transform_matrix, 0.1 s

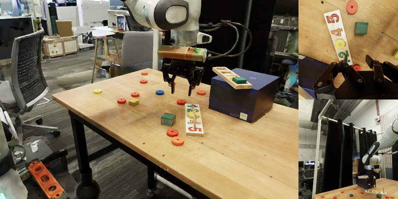R 593 -44 86, 2 2 -100, -51 86 1, 53. Camera 12 -583 397, 58 71 -40, 78 -63 0
matrix: -0.862 -0.507 0.023 0.593 -0.507 0.862 0.019 -0.044 -0.029 0.005 -1.000 0.086; gripper: 0.053

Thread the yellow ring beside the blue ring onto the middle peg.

matrix: -0.858 -0.514 -0.006 0.570 -0.514 0.858 -0.003 -0.014 0.007 0.001 -1.000 0.094
